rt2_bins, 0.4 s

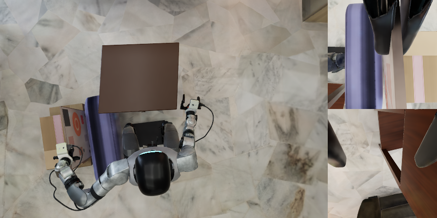R 296 -259 658, 88 -20 -44, 25 97 5, 78. L 85 414 765, 44 5 -89, -7 100 2, 7. Camera 160 -4 2010, 6 -7 -100, -12 -99 6

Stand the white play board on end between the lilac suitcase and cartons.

0 128 128 128 128 128 128 0 126 127 112 128 128 128 255
